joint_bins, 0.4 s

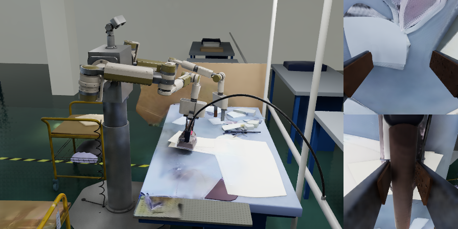R joints -9 100 -64 -92 -89 -11, 435 33 128, -12 1 -99, -99 9 12, 30. L joints 14 57 -57 -85 78 -56, 623 446 48, -1 0 -100, 52 -86 0, 83. Camera 525 -1773 869, -10 93 -34, 99 11 0

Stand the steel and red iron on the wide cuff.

120 159 152 125 129 134 0 128 128 128 128 128 128 255
